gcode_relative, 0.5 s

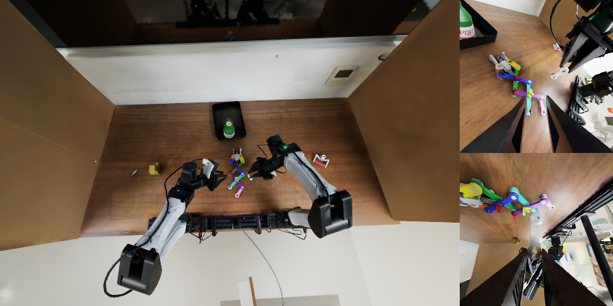R 210 -74 155, -21 67 -71, -97 -21 8, 21. L 215 61 146, 33 -82 -48, -67 -56 49, 30. Camera 28 26 910, 37 0 -93, -4 -100 -1

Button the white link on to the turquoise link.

T1 G91 G1 X-4.0 Y31.2 Z15.0 A15.4 B6.1 C-2.0 S0.0
T2 G91 G1 X-12.4 Y3.8 Z13.9 A-5.6 B-15.8 C-8.8 S29.5
